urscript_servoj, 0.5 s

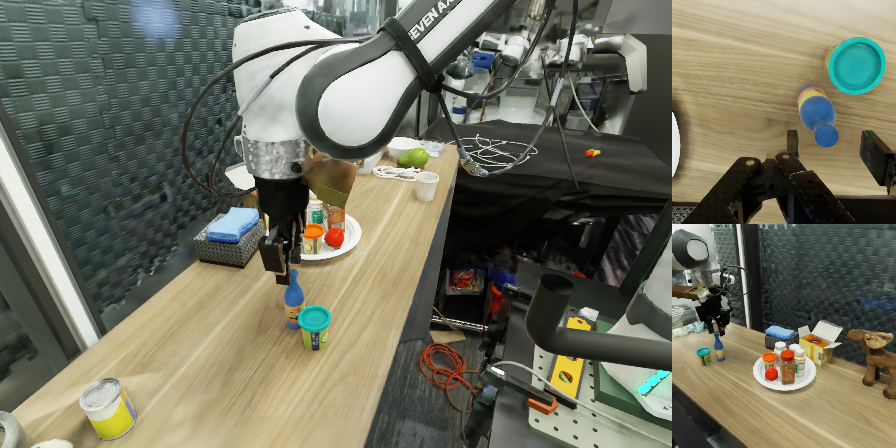R joints 3 16 21 -118 -8 132 11, 534 237 118, -1 0 -100, -31 95 0, 46. Camera 246 588 470, 43 -74 -52, -86 -50 0
servoj([0.0573, 0.2806, 0.3735, -2.0619, -0.1379, 2.3088, 0.1979])
rq_move(113)

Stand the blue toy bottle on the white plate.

servoj([0.0564, 0.2868, 0.3704, -2.0870, -0.1502, 2.3439, 0.2123])
rq_move(111)
